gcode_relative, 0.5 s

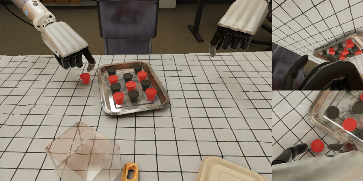R 362 -123 57, -30 29 -91, 69 72 0, 38, tips 0 94 120, -10 128 143, -23 81 103, -33 82 79, -50 83 72. L 391 245 129, -32 -52 -79, 85 -53 1, 34, tips 16 91 120, 37 120 141, 35 78 87, 45 82 71, 57 85 57. Camera 863 31 362, -79 1 -62, 0 100 1

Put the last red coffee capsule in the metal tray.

T1 G91 G1 X-0.2 Y-0.4 Z-22.0 A3.8 B4.1 C0.4 S45.1
T2 G91 G1 X0.0 Y0.0 Z0.0 A0.0 B0.0 C0.0 S39.8
